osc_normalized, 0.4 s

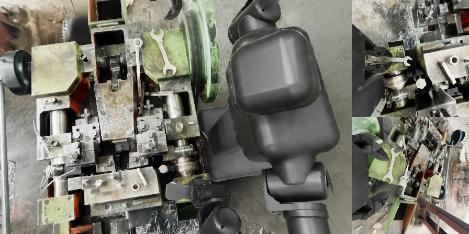R 266 -434 157, 52 24 -82, 40 -92 -2, 94. L 243 224 -14, 20 -4 -98, -22 -98 0, 14. Camera 290 164 913, -4 -24 -97, -99 15 0

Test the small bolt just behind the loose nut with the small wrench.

[0.000, 0.000, 0.000, 0.000, 0.000, 0.000, -1.00, 0.261, 0.043, 0.362, -0.003, 0.008, -0.245, 1.00]
